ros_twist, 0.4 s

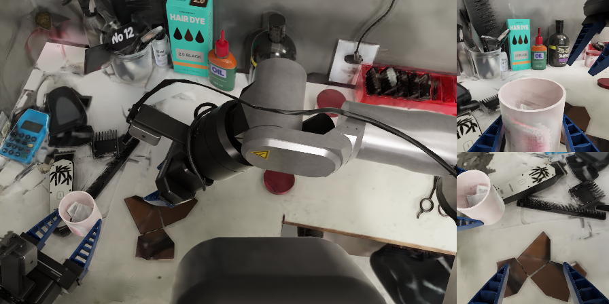R 361 103 124, 9 60 -80, 95 -29 -11, 56. L 314 221 96, 86 -51 -1, -51 -86 0, 53. Camera -1 10 857, 49 -2 -87, -2 -100 1

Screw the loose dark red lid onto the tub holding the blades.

right_twist: {linear: {x: 0.036, y: -0.126, z: -0.047}, angular: {x: -0.38, y: 0.14, z: -0.24}}
right_gripper: {position: 0.061}
left_twist: {linear: {x: 0.006, y: -0.123, z: -0.007}, angular: {x: 0.00, y: 0.00, z: -0.22}}
left_gripper: {position: 0.011}
